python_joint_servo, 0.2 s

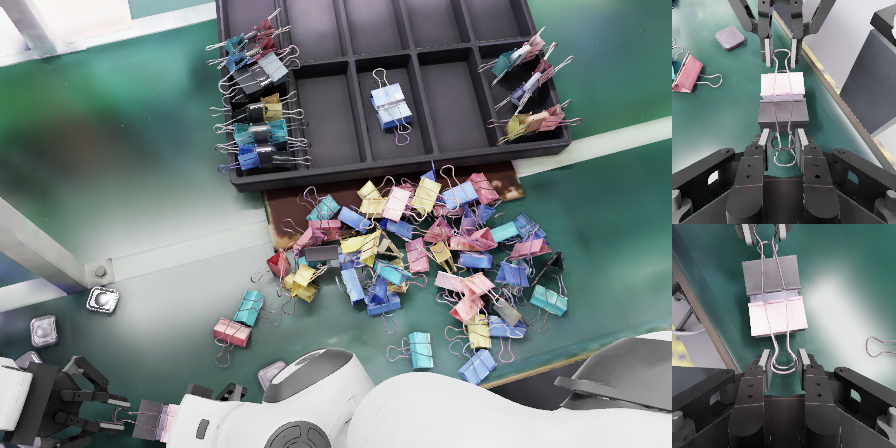R joints 80 33 -20 -129 -45 191 8, 250 252 44, 24 39 -89, 85 -52 0, 23. L joints -72 -41 110 -148 19 125 85, 304 372 66, -25 -59 -77, -90 44 -4, 22. Camera 158 89 936, 36 -10 -93, -27 -96 0
right.servo_j([1.388, 0.570, -0.355, -2.256, -0.789, 3.336, 0.132])
right.gripper.move(0.023)
left.servo_j([-1.265, -0.721, 1.914, -2.583, 0.339, 2.186, 1.485])
left.gripper.move(0.022)

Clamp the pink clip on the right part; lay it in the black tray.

right.servo_j([1.388, 0.570, -0.355, -2.256, -0.789, 3.335, 0.130])
right.gripper.move(0.000)
left.servo_j([-1.269, -0.723, 1.919, -2.578, 0.342, 2.187, 1.487])
left.gripper.move(0.004)
